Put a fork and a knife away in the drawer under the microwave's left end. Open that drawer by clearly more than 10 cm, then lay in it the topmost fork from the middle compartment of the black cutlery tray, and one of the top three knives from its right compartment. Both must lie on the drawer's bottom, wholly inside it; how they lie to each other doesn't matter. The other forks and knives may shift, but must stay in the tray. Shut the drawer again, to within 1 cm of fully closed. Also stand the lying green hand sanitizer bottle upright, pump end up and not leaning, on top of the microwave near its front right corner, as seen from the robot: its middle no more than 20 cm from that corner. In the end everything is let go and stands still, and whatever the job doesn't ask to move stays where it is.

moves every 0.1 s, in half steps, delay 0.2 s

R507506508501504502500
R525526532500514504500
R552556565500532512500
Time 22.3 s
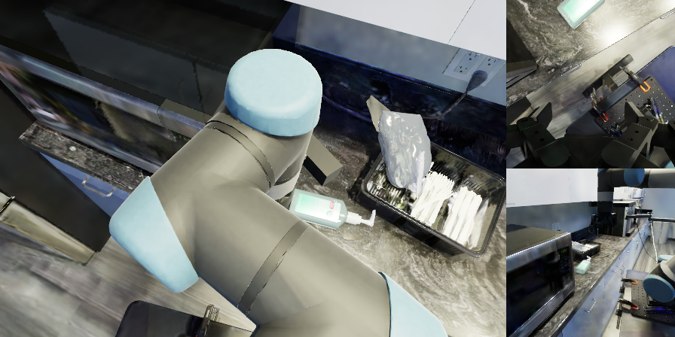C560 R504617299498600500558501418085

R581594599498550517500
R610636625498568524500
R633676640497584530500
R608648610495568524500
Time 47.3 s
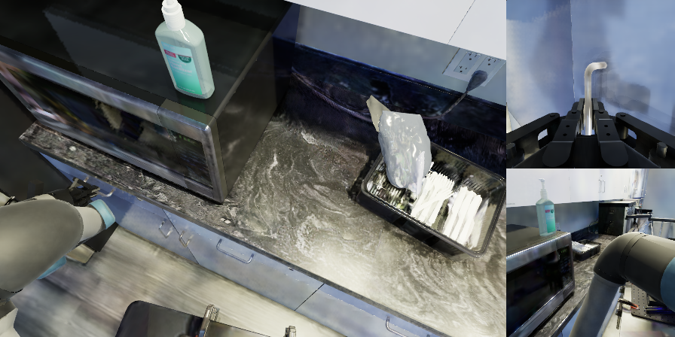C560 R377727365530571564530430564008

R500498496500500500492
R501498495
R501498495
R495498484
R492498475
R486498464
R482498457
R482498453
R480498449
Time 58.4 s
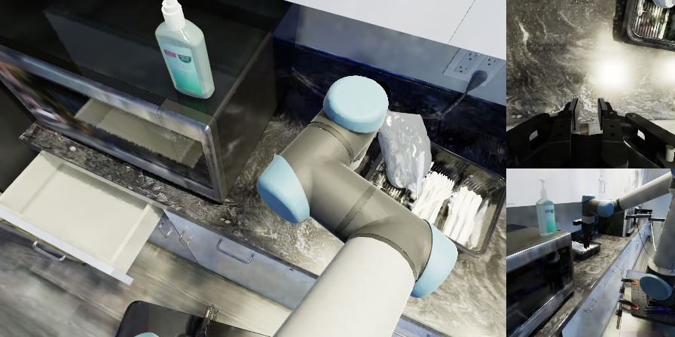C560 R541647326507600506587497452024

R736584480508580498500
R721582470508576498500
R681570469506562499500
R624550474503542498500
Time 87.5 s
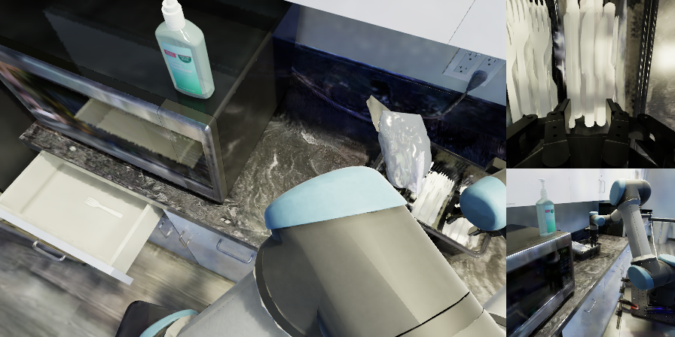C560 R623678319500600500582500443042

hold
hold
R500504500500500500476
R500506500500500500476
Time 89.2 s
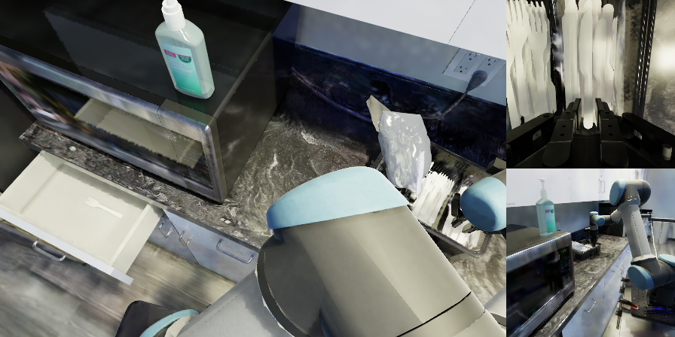C560 R624678319500600500582500443018

R499506498
hold
hold
hold
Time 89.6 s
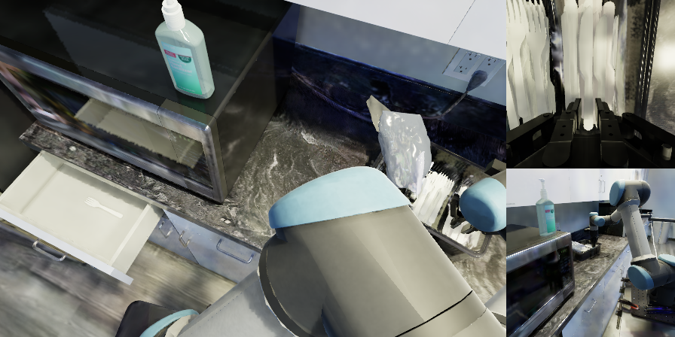C560 R624679319499600500582500443018

hold
hold
R500498500501500497482
R500498500501500497482
R500496500501500497482
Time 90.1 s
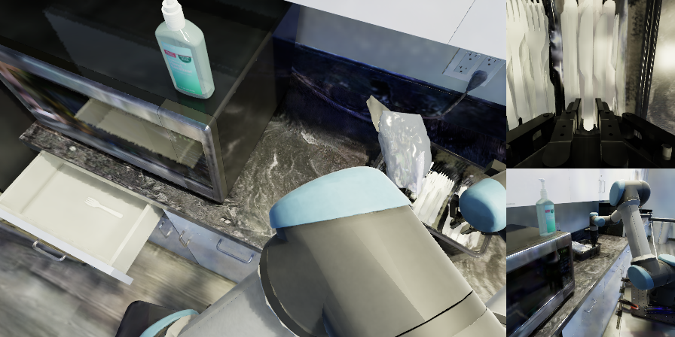C560 R624680319499600500582501443018

R500496500
R500496500500500500487
R500496500500500500487
R498496501500500500487
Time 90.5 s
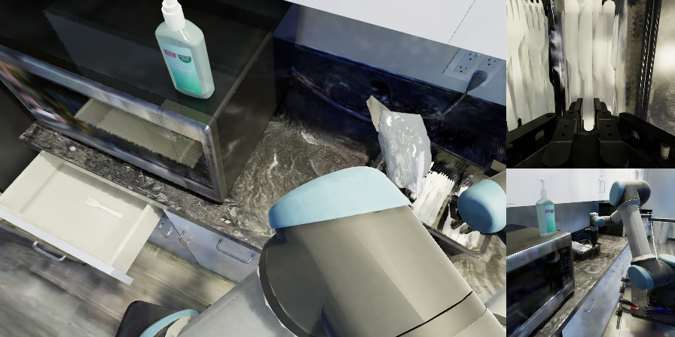C560 R624680319500600500582500443013

R498496501
R500496500
R500496500
R500496500
R500484500
R500474500
R498440501
R501406502
R484380488500494500490
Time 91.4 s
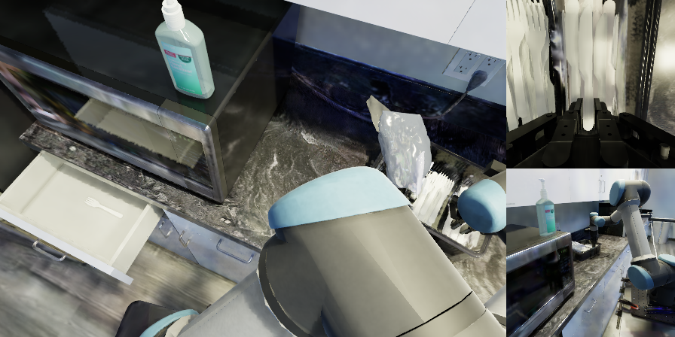C560 R624679319500600500582500443013

R464362475500486500490
R436364454500476500490
R414370439502468499490
R397380426502462499490
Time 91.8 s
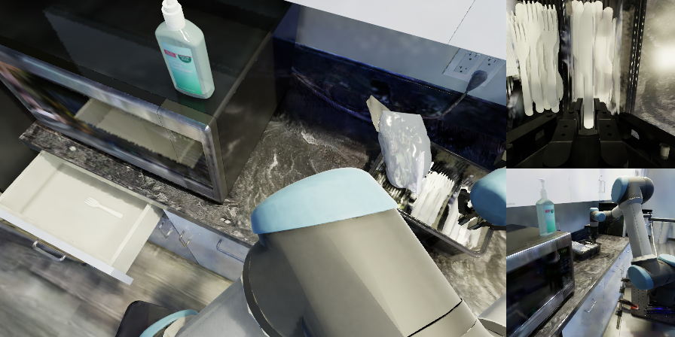C560 R622668317499600500583501445013

R386388420502460499490
R382392416499458498490
R378396414499458498490
R377396412499456498490
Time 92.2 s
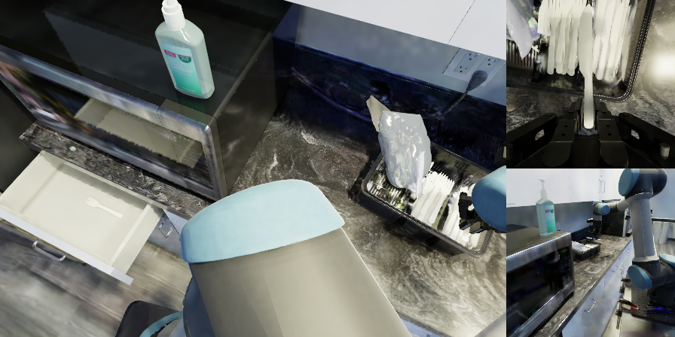C560 R611654309499600500591501458013

R405422433500468500490
R405422433500466500490
R402420432500466500490
R394412425500462500490
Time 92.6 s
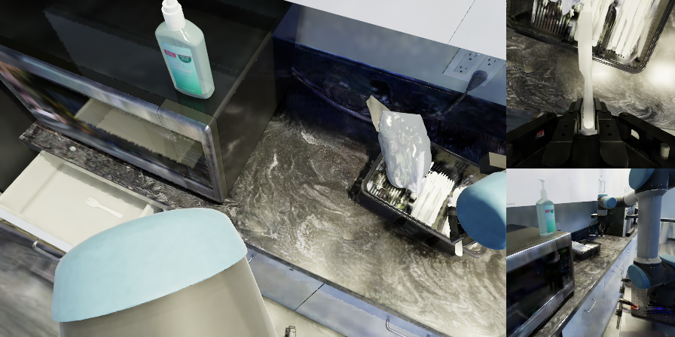C560 R597642300500600500596500474013

R415428441500470500490
R438448457500480500490
R463470476500488500490
R481482488
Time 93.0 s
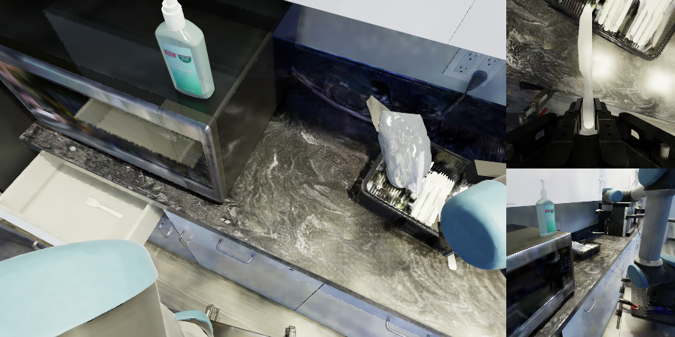C560 R586633292500600500599500488013

R490490494
R494492497
R496494498
hold
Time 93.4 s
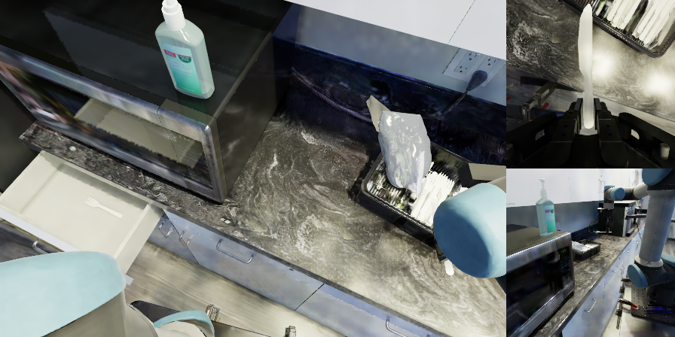C560 R583631290500600500600500491013

hold
hold
hold
hold
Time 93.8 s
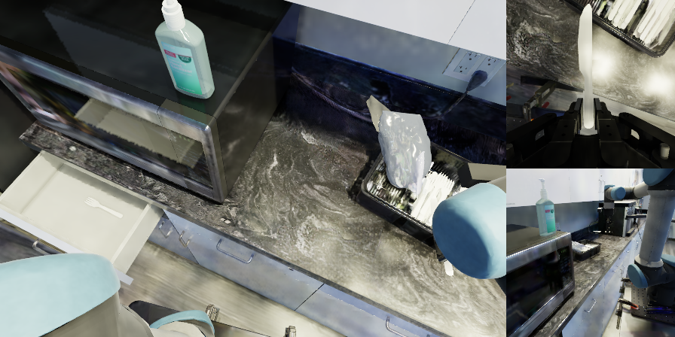C560 R582630289500600500600500492013

R491502508500498500490
R460504526499492498490
R410508552500480496490
R351512578499468494490
R289518595498454492490
R233526598497442490490
R279524574498452492490
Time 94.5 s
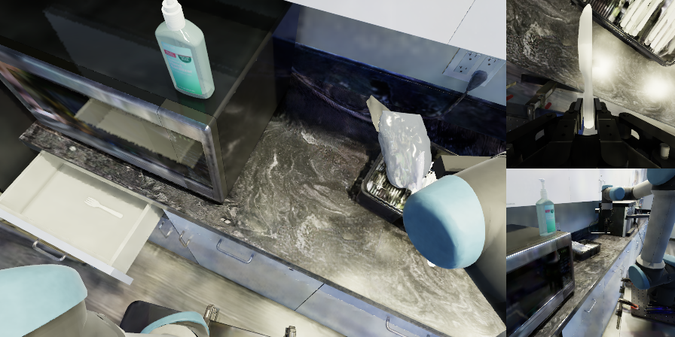C560 R573631295501600499600499498013

R248532557499446491490
R224540536499440491490
R276534522500450493490
R250542500501444490490
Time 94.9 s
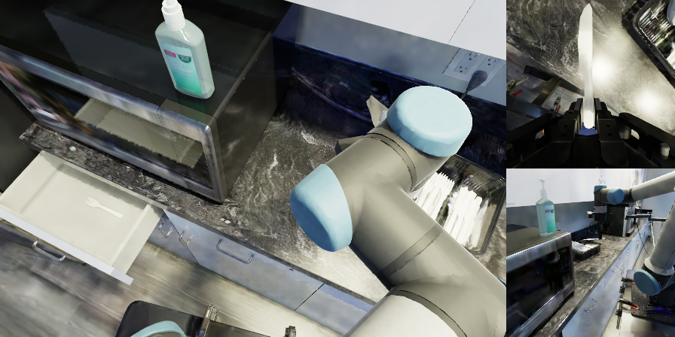C560 R544634305504600499598496520013

R238552475501438490490
R292544473502450492490
R282552451502444492490
R287558432502444492490
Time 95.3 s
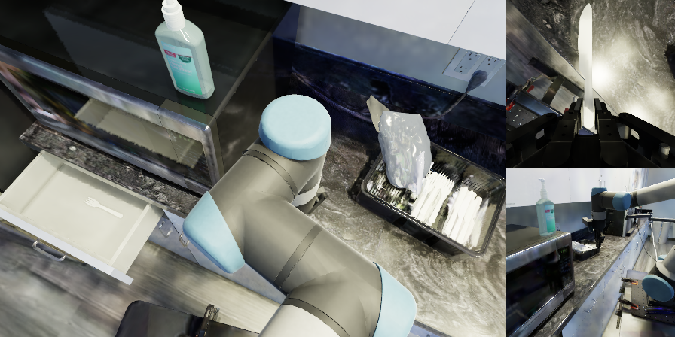C560 R514639306508600500590493543013

R291562416504442491490
R308564406504444491490
R341558410505450493490
R386546428503462494490
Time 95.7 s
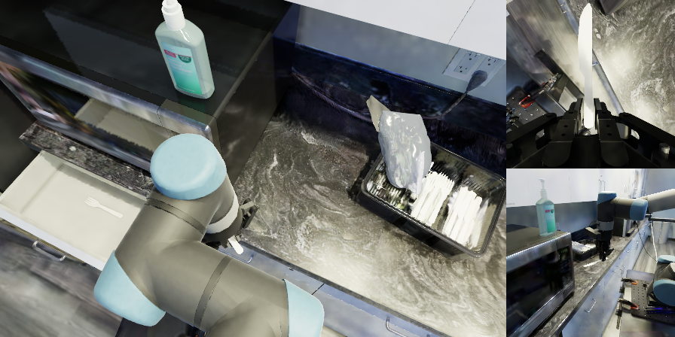C560 R488645299511599504578489562013

R428530452502476496490
R460518470502486499490
R479510484502492499490
R490506494
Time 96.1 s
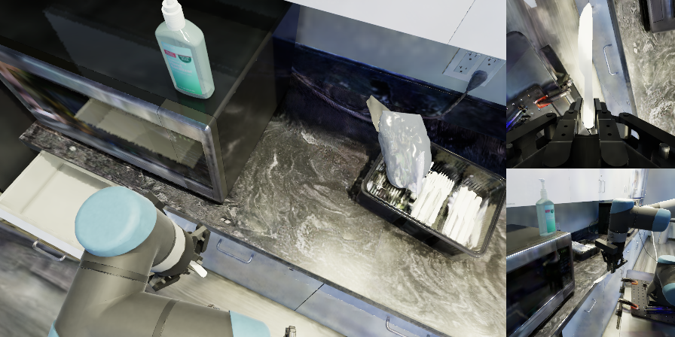C560 R472651290513599507565486574013

R495502499
hold
hold
R499500505
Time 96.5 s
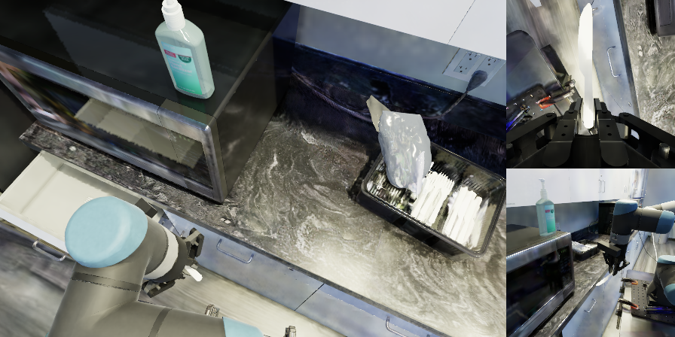C560 R470652289513599508564486576013

R493500520
R483502542500496500490
R470506571500494500490
R451512603500490500490
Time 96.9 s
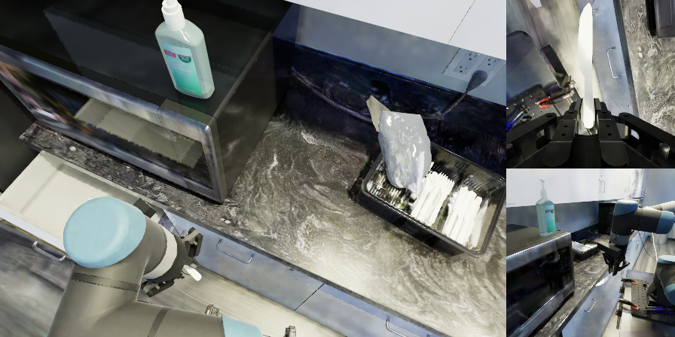C560 R470652289513599508563485576013

R430522629503488501490
R406540652503486501490
R380562667503484501490
R351588673504484502490
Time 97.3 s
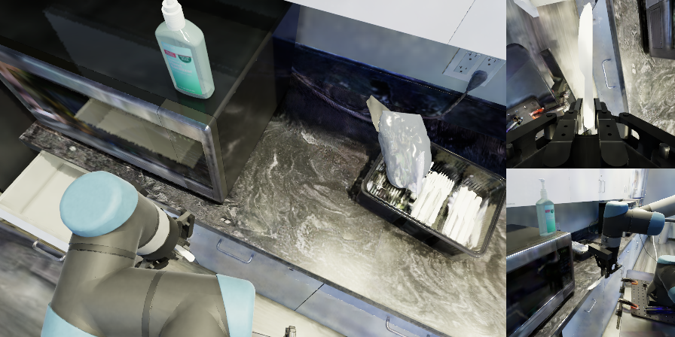C560 R464654300512599509560485579013

R324616670504482502490
R355598629503486501490
R339618617503486501490
R326640602503486501490
